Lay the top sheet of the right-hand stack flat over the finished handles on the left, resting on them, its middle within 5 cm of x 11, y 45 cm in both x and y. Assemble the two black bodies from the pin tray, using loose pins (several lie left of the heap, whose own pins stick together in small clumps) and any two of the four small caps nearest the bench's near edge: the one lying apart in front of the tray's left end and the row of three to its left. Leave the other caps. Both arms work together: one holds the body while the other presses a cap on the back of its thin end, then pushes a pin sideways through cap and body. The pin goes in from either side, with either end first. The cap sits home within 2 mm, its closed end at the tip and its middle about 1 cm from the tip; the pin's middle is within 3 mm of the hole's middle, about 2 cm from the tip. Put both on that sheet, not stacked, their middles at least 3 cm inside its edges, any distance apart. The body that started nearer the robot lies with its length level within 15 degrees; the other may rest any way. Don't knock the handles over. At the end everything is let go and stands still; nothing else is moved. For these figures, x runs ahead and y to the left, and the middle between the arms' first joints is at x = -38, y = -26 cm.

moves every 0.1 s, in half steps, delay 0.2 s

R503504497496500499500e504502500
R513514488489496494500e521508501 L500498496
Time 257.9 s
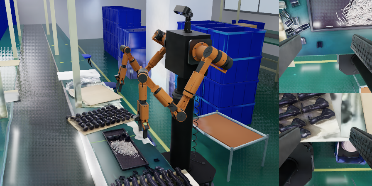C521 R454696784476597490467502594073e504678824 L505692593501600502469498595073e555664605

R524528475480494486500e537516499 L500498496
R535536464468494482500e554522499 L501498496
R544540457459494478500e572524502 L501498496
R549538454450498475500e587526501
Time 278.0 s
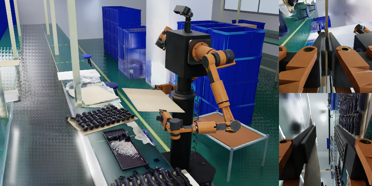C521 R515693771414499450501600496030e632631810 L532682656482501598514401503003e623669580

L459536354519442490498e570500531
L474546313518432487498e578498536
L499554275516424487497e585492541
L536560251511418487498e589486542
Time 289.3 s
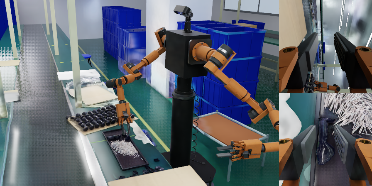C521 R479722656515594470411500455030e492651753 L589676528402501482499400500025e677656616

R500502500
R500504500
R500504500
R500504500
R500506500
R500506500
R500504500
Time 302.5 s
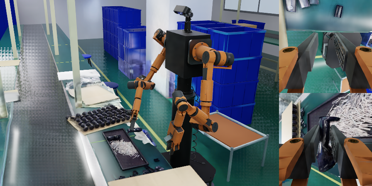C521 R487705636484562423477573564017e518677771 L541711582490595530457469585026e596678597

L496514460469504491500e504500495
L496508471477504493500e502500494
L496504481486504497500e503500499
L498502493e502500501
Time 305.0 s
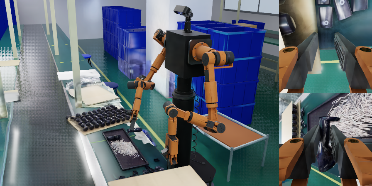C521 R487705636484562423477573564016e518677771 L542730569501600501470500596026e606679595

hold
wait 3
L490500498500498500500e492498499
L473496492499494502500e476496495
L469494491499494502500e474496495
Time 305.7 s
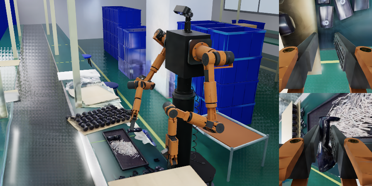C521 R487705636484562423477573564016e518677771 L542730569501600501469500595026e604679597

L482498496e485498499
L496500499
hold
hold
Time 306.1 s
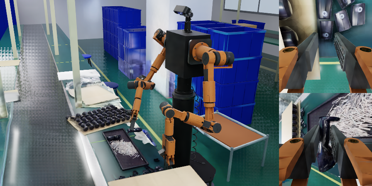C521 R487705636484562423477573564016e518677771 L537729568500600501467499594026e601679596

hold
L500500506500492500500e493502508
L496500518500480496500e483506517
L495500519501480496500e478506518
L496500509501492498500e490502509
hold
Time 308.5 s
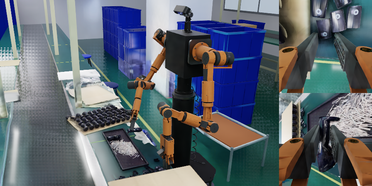C521 R487705636484562423477573564016e518677771 L537730571502600501456500590020e598680599

L500500500500500500481
L500500500500500500481
L499464504
L497430507
L488414527
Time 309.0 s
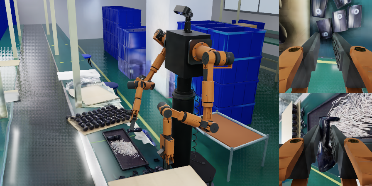C521 R487705636484562423477573564016e518677771 L538728571504600501456501590020e596679599

L480410548
L486448531
L495488507
hold
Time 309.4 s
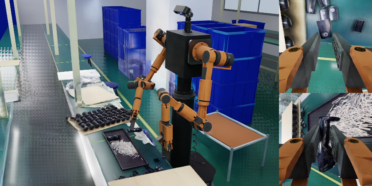C521 R487705636484562423477573564016e518677771 L534712578502600501457500590020e588678599

hold
L490504520510504502490e490502509
L463510576535516509490e468506539
L432508641561530521490e443508572
L408488688577538533490e425502596
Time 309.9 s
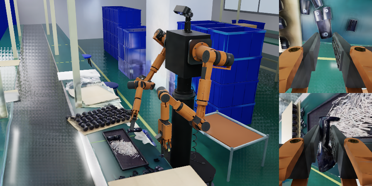C521 R487705636484562423477573564016e518677771 L531713585500599512462489592020e583678604

L400458704583538542490e422494603
L413440674569530543490e434488589
L446450610544518530490e460490560
L480478542517506513490e485494522
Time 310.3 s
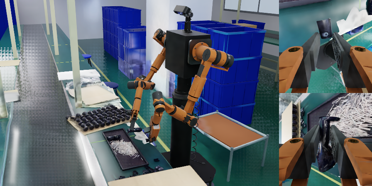C521 R487705636484562423477573564016e518677771 L512706624486575565497434575020e571678620

L496496509
hold
hold
hold
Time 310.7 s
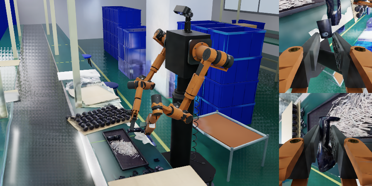C521 R487705636484562423477573564016e518677771 L509703630484568571504428569020e566677626

L491498512e493498508
L474492535e481494527
L472490541e479492533
L486496520e489496517
L496500505
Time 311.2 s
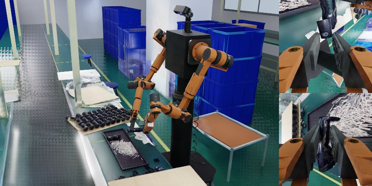C521 R487705636484562423477573564016e518677771 L506702636484568572504428569020e565676629

hold
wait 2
L502504505e503502503
L506514513e511506511
L508516514e511506511
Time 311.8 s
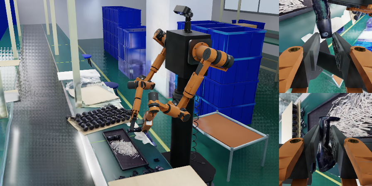C521 R487705636484562423477573564016e518677771 L505702636484568571504428569020e564676631

L503508508e505502504
hold
hold
hold
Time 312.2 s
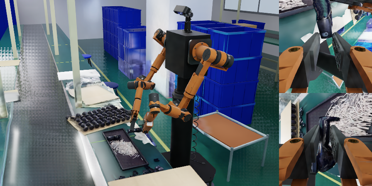C521 R487706636484563424477573565016e518678771 L506704638483568571504428570020e566677632

hold
L500502500
L499502502
L497502503
L497504503e513506482
L499504502e517508477
L499504502
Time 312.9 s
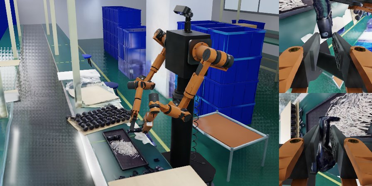C521 R487707636483563424477572565016e518678771 L505705638483568571503428570019e566677632

L497504503
L497502503
L499502502e513504483
L499504502e515506478
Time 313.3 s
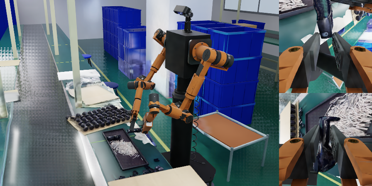C521 R487706636484563424477573565016e518678772 L505705639483568571503428570019e569678629

L499504502
L497504503
L497504503
L499504504e509504486
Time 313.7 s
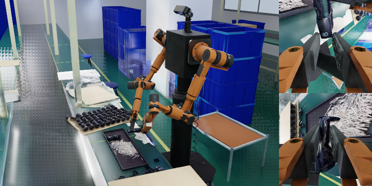C521 R487707637483563424477572565016e518678772 L505706639483568571503428570019e571679628

Le513504483
L500500500
hold
hold
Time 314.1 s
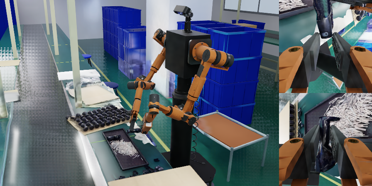C521 R487707637483563424477572565016e518678772 L504706640483569571503429570019e572680626

hold
L500500500500500500515
L500502500500500500515
L499502502500500500514
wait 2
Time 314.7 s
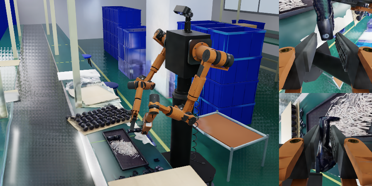C521 R487706636484563424478573565017e518678771 L504706640483569571503429570032e572680626

hold
hold
L505474474
L511450449
L506468466
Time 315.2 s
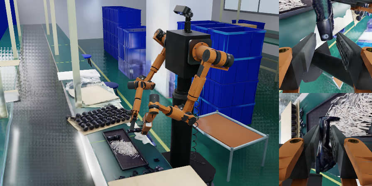C521 R487706636484563424478573565017e518678771 L505705639484568572503428569032e572679625

L501492492
hold
hold
L500508496497498497500e500500496
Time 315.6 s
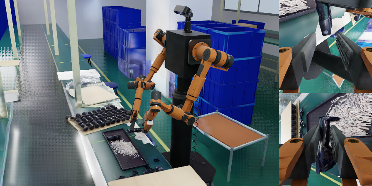C521 R487706636484563424477573565017e518678771 L506700633483569571503429570032e570678621

L496530477484494485500e502498484
L494554453469488475500e501496468
L492568431456484470500e503494458
L493574412447480469500e503490452
L495570395442478474500e504490450
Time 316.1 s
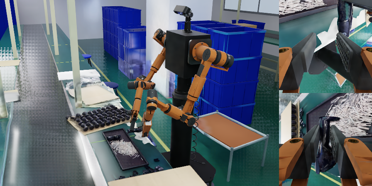C521 R487706636484563424477573565017e518678771 L505711625491584554486445583032e570677616

L492554392439480481500e503488452
L491538400444484490500e503490458
L491522422457490495500e502492471
L494510453474494496500e500494483
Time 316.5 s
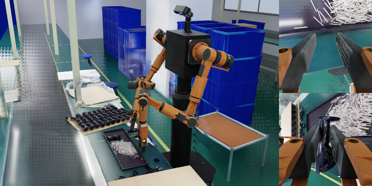C521 R487706636484563424477573565017e518678771 L503723603499599512467488594032e571675607

L498504482490498498500e501498492
hold
hold
hold
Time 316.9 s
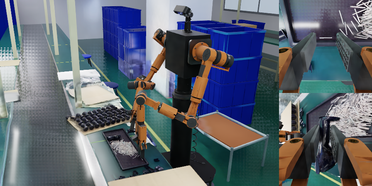C521 R487706636484563424477573565017e518678771 L502725597501600500464500593032e571674603

hold
L500506500e504502500
L501518496499498502500e511506498
L502520494e513506499
L503510497e506502500
hold
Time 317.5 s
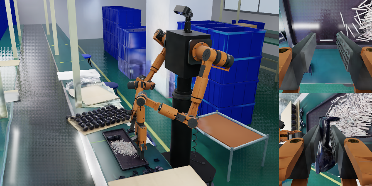C521 R487706636484563424477573565017e518678771 L502727596500600500464500593032e572674603

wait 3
L500504500e503500499
L497512501e507500494
L497514501e507500492
L499506502e506500496
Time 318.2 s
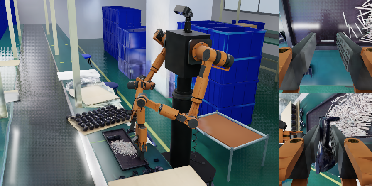C521 R487706636484563424477573565017e518678771 L502728596500600500463500593032e573675603

hold
hold
hold
hold
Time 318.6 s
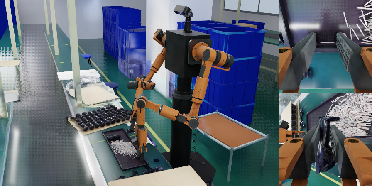C521 R487706636484563424477573565017e518678771 L502729596500600500463500593032e573675602

L500502500
L500504500
hold
L500504500
L500506500
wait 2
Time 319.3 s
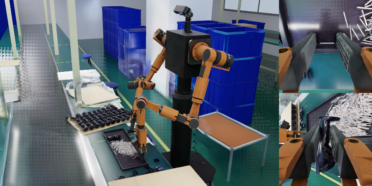C521 R487706636484563424477573565017e518678771 L502730596500600500463500593032e573675602

L501504498
hold
L500500500
hold
hold
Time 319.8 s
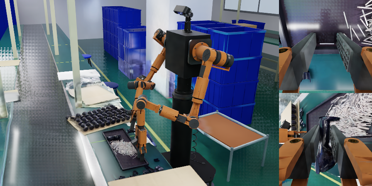C521 R487706636484563424477573565017e518678771 L502730596500600500464500593032e574675602

hold
L501500498500500500495
L500500500500500500495
L500500500500500500493
L500502500500500500493
L500502500500500500493
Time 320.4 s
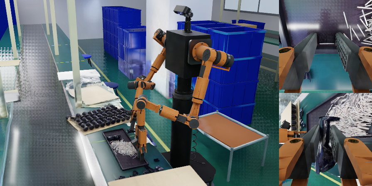C521 R487706636484563424477573565017e518678771 L502730596500600500464500593029e574675602

L500500500500500500493
L500500500500500500493
L500502500500500500493
L500502500500500500493
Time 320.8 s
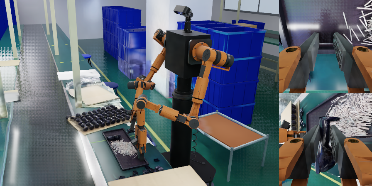C521 R487706636484563424477573565017e518678771 L502730596499600500464500593020e574675602

L501502498500500500493
L503502499500500500493
L502502501500500500495
L500502500500500500495
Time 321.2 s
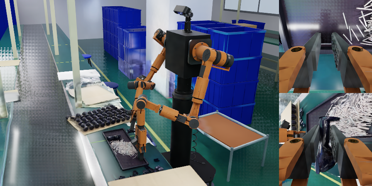C521 R487706636484563424477573565017e518678771 L502730596499600500464500593017e574675602

L500472500500500500507
L500442500
L500462500
L500490500
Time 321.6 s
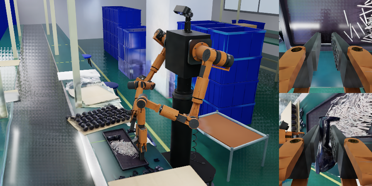C521 R487706636484563424477573565017e518678771 L503725596500600499464501593017e573674602

hold
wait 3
L492504476e493494495
L481510425e482482485
L476512393e474474477
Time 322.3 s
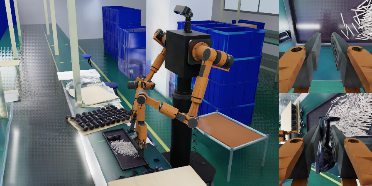C521 R487706636484563424477573565016e518678771 L502724595500600500464500593017e571673600

L483508415501500498500e479478483
L493502463e488490491
L498500493
hold
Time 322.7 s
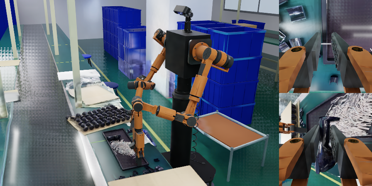C521 R487706636484563424477573565016e518678771 L499726577501600500464501593017e568669597

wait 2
L499506502e501500498
L500514504501500496500e500498496
L500514504e496494494
L501508503e500498496
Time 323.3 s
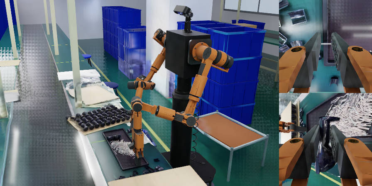C521 R487706636484563424477573565016e518678771 L499727579502600501464500593017e567669597

hold
hold
hold
hold
